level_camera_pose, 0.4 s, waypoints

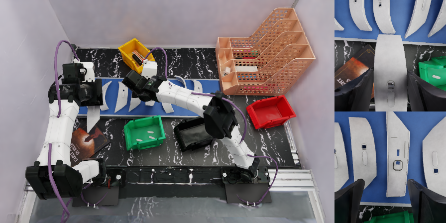R -88 816 554, -5 69 73, 100 8 -1, 62. L -285 741 460, -3 81 58, 100 -1 6, 45. Camera 946, 1 87 49, 100 -1 0
R478704389495569573600508499062 L429685365497581558600499506045

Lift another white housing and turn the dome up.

R481706392502567574600501497061 L429685365497581558600499506000
